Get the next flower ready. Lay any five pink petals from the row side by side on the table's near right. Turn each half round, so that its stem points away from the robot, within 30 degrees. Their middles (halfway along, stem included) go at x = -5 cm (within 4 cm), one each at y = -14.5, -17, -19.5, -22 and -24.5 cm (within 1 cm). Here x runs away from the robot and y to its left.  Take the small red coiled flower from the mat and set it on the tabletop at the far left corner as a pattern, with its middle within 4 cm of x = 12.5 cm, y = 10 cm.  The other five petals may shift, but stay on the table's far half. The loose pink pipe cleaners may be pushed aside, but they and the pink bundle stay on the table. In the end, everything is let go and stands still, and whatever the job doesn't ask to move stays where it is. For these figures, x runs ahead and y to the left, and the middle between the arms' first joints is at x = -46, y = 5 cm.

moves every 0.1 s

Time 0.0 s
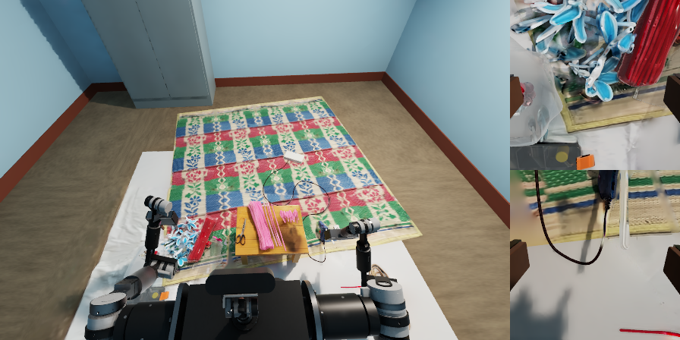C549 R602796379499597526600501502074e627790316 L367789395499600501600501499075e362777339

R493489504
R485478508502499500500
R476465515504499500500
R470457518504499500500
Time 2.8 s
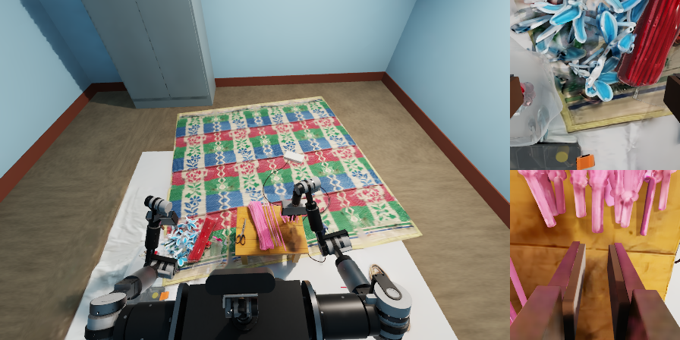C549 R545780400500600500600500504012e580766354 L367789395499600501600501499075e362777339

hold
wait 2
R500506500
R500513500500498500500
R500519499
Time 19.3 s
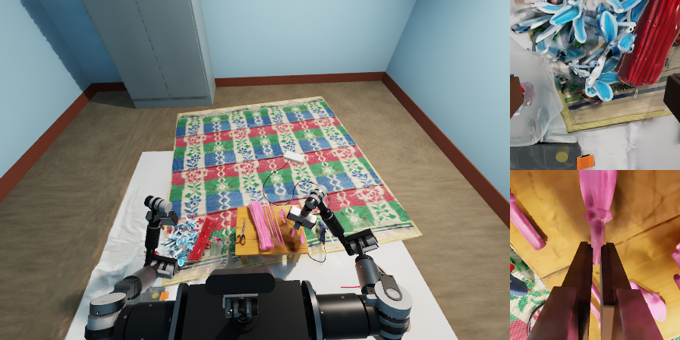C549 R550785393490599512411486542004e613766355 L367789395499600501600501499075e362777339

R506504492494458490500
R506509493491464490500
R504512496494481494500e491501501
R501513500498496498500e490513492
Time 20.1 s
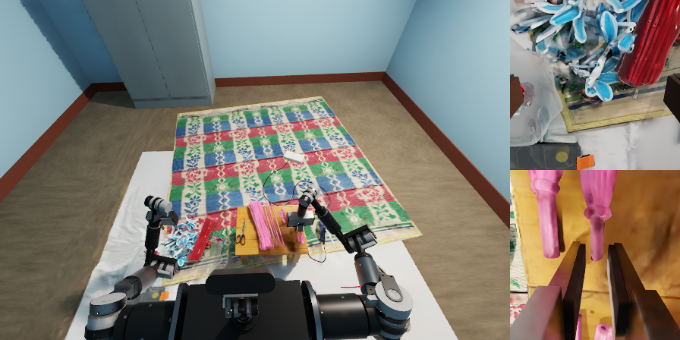C549 R552792390501600500400501494012e612764357 L367789395499600501600501499075e362777339

Re497504497
hold
hold
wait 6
R500494500
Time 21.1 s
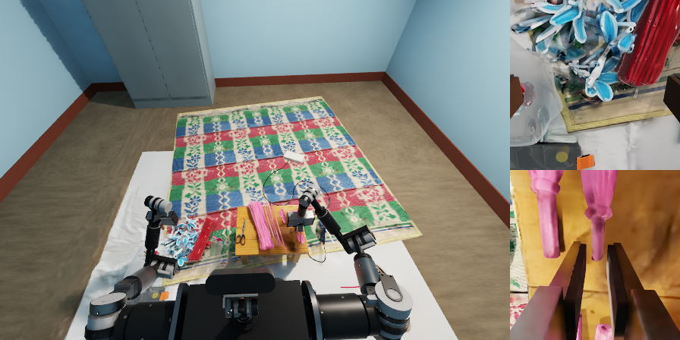C549 R552791390501600500400501494011e611765356 L367789395499600501600501499075e362777339

R500487500
R497484503505515505500
R493483505510529509500e489516488
R492490505507537509500e481521484
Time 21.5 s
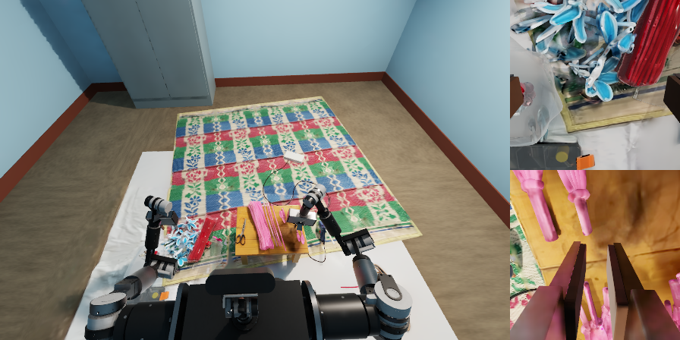C549 R551785392494599509403492524011e607768354 L367789395499600501600501499075e362777339

R490496505504543510500
R490498505500544509500
R490499505496544507500
R490499505495544507500
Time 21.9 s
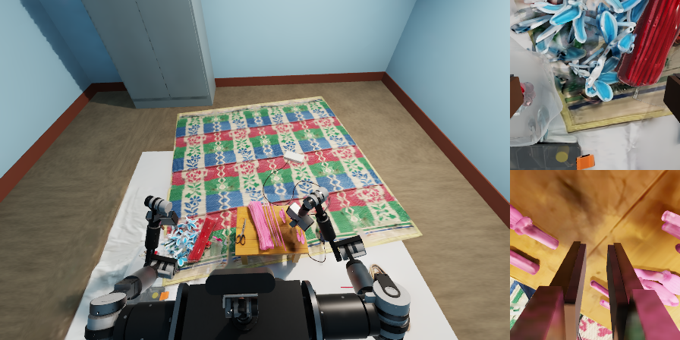C549 R547784394490599514443483580011e596773350 L367789395499600501600501499075e362777339

R490498505496544507500
R490499505495544506500
R489499505495544506500
R489498505494544505500
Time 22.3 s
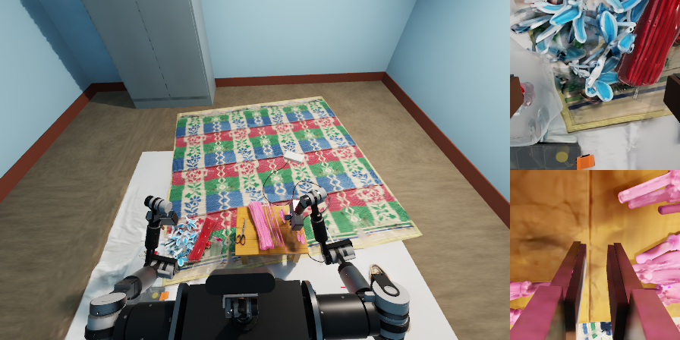C549 R543783397491599513509488599011e583774347 L367789395499600501600501499075e362777339

R490498505493543504500
R490498505493543502500
R490498505492544501500
R490498505492542500500
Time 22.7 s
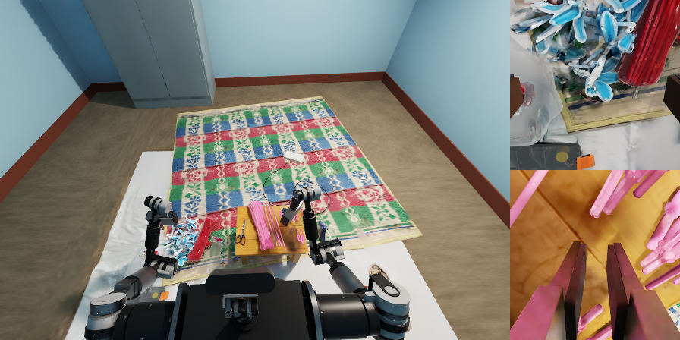C549 R539783399496600506570499571011e569771346 L367789395499600501600501499075e362777339

R491498504493540498500e479486505
R493498503495529498500e489489506
R495499503497519498500
R498499502498510499500
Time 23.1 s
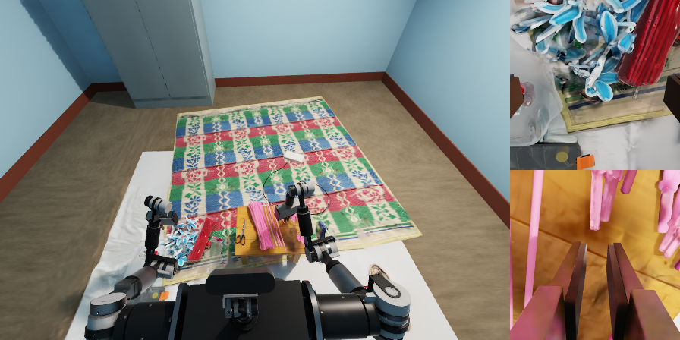C549 R536782400500600500592500539011e563767347 L367789395499600501600501499075e362777339

hold
hold
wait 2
R500506498
R500513497500499500500
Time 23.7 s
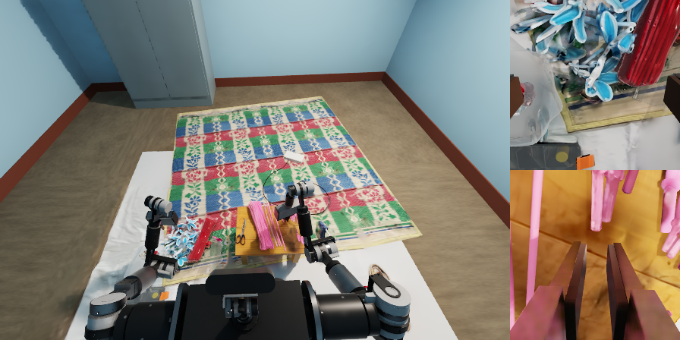C549 R536784400500600500592500538011e563768347 L367789395499600501600501499075e362777339

R500517497
R500518497
R500515498e510508496
R500511499e512506500
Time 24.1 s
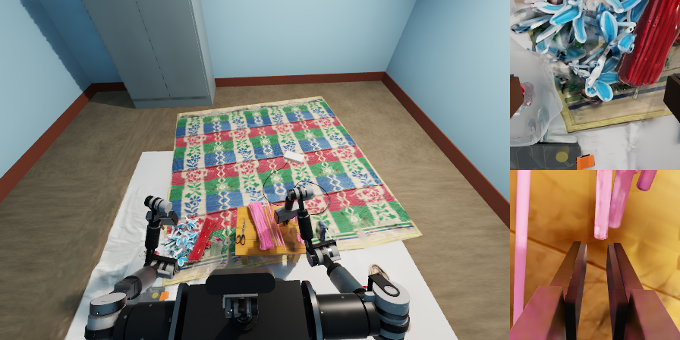C549 R536791399500600500592501539011e565771344 L367789395499600501600501499075e362777339

R501507501
R500505500
R499503501
R498501503
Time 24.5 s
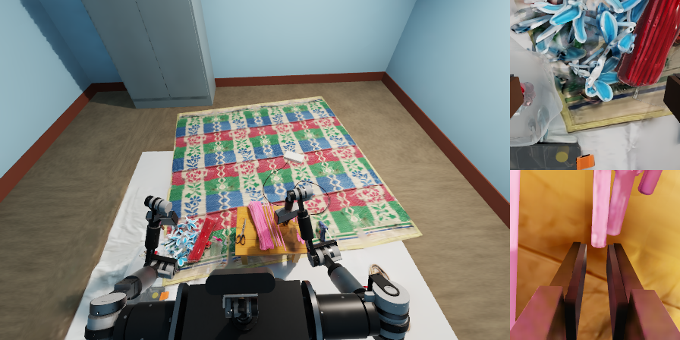C549 R536792399500600500592500539011e567772344 L367789395499600501600501499075e362777339

R496500501
R495500499e504499503
R494500498e505500503
R495500498
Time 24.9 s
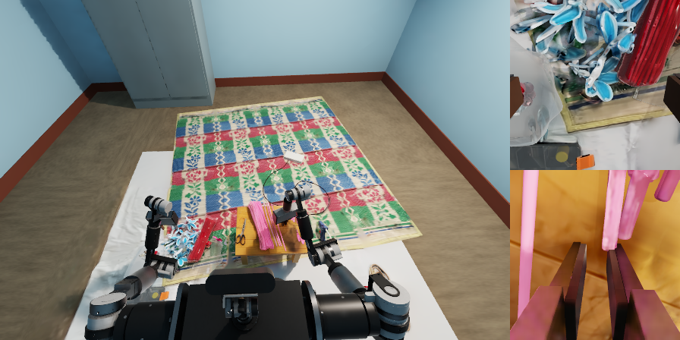C549 R534792399500600500592500539011e567772345 L367789395499600501600501499075e362777339

R495500498
R495500498
R499500499500502500500
R503500501500505500500
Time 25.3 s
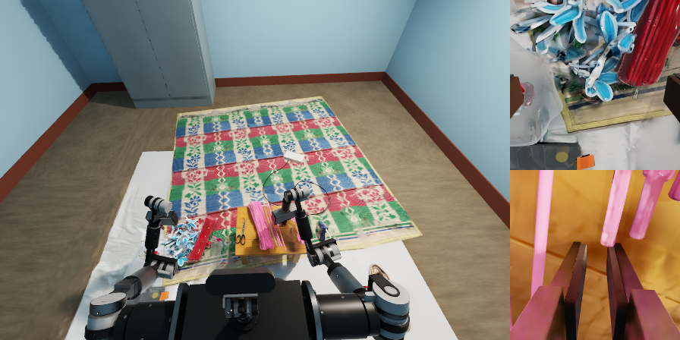C549 R533792399500600500593500537011e566771345 L367789395499600501600501499075e362777339

R502500504500505500500e507498505
R499500506500504500500e506497506
R499500507500503500500
R498500507500503500500
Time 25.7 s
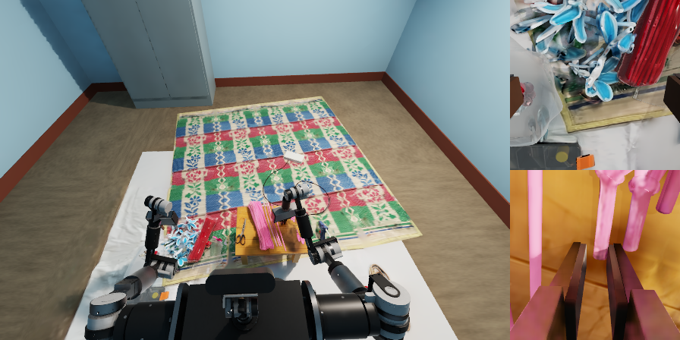C549 R533792401500600499595500532011e568771346 L367789395499600501600501499075e362777339

R499499504500502500495
R500499501500501500495
R500500500500500500495
hold
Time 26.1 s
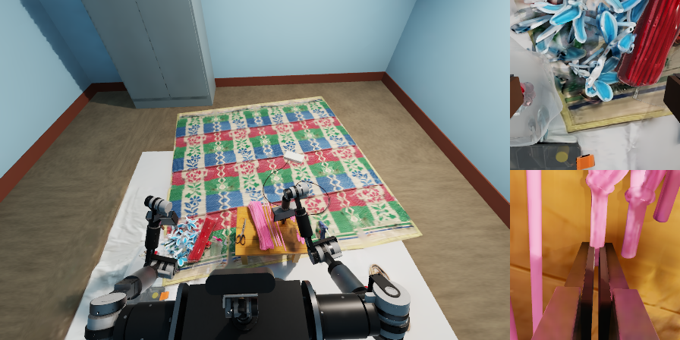C549 R532792402500600500595500530002e567770347 L367789395499600501600501499075e362777339

hold
hold
hold
R500499500500500500507
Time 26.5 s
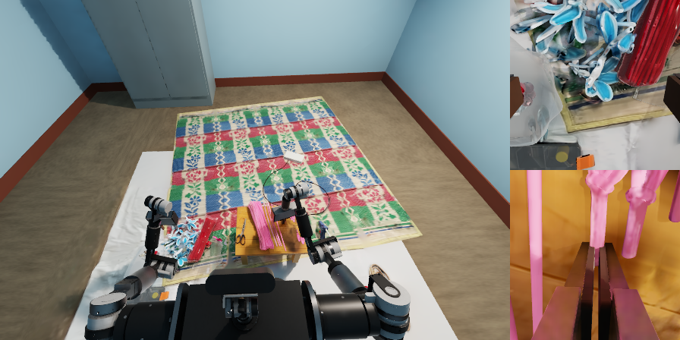C549 R532792402500600500595500530002e567770347 L367789395499600501600501499075e362777339

R500497500
R500495500
R500494500
R500490500e505494507
